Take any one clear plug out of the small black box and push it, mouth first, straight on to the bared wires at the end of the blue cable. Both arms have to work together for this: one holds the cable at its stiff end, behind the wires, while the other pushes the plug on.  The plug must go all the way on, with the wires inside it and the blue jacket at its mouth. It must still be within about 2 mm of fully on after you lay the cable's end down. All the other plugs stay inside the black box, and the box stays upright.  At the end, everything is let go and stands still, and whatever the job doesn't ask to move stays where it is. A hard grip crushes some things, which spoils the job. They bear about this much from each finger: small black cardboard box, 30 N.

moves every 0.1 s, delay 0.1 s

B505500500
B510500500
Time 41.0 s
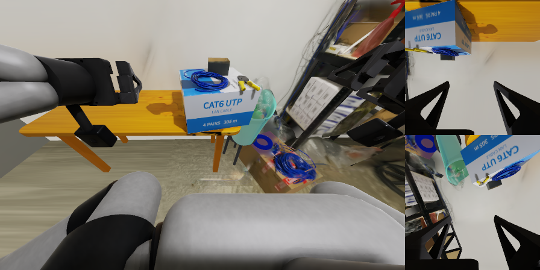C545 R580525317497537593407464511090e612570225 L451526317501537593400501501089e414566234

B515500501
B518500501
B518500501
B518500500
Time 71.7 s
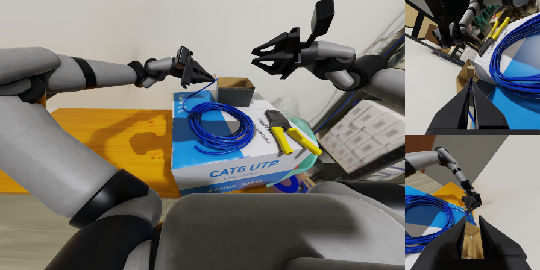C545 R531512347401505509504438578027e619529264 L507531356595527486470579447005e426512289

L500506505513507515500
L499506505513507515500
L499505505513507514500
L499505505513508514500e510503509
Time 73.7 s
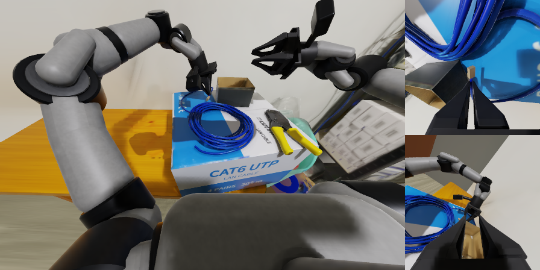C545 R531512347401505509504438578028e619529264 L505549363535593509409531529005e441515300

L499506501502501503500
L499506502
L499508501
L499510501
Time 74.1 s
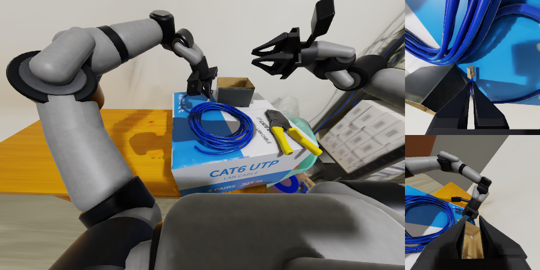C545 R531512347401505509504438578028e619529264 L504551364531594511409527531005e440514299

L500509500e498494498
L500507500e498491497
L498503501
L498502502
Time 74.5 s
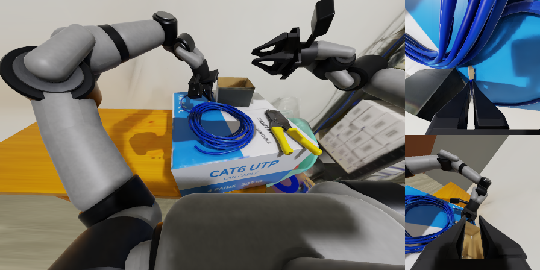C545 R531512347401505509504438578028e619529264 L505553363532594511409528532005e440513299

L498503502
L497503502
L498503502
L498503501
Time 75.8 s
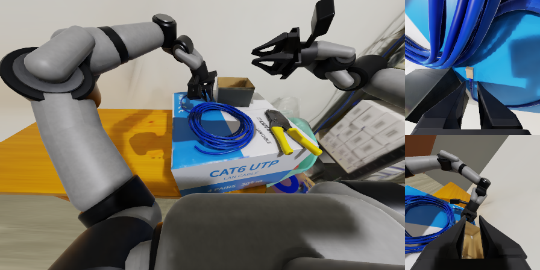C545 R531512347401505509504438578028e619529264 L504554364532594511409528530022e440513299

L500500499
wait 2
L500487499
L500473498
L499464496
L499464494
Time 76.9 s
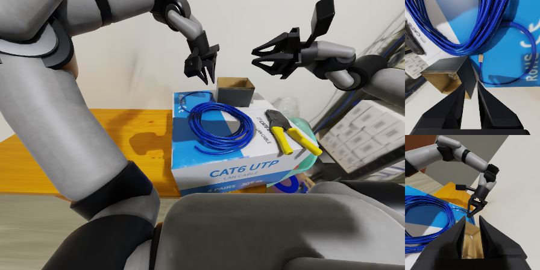C545 R531512347401505509504438578028e619529264 L505534360534593511409529530023e443500295

L499503499
L499504499
L498503500
L498503500
L499502500
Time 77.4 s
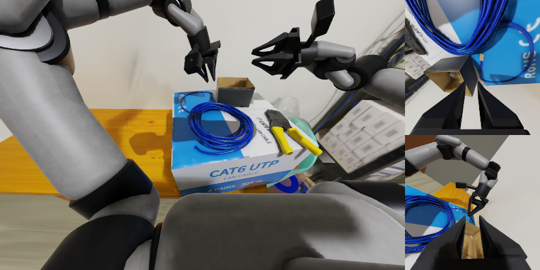C545 R531512347401505509504438578028e619529264 L505533360533594511409528530023e444498294

hold
hold
hold
hold
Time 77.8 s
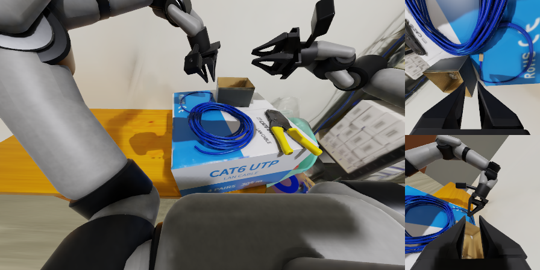C545 R531512347401505509504438578028e619529264 L505534360533594511409528530023e444498294

hold
hold
hold
hold
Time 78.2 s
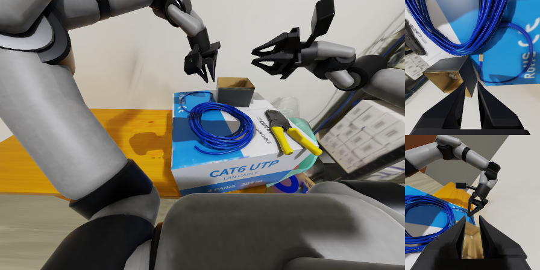C545 R531512347401505509504438578028e619529264 L505534360533594511409528530023e444498294

hold
hold
hold
hold
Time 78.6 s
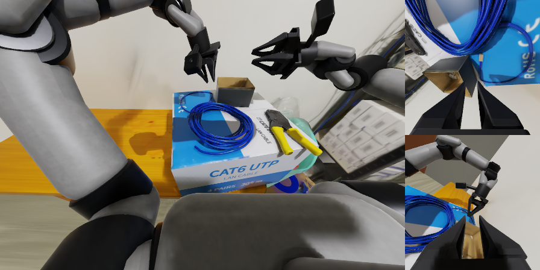C545 R531512347401505509504438578028e619529264 L505534360533594511409528530023e444498294

done
